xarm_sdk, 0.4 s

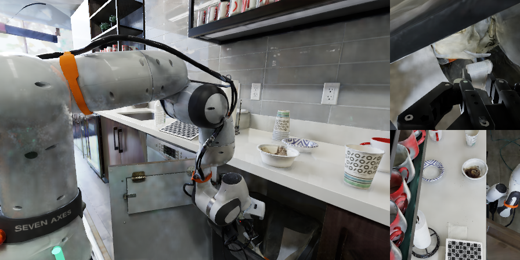R 657 -50 -343, 43 -2 -90, 38 91 16, 23. Camera -3 -422 269, 64 73 -21, 76 -65 3
arm.set_servo_cartesian([657.1, -50.3, -343.3, 170.0, 23.9, 153.4])
arm.set_gripper_position(227)

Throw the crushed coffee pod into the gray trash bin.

arm.set_servo_cartesian([671.2, -47.9, -363.1, 170.3, 24.4, 153.5])
arm.set_gripper_position(0)
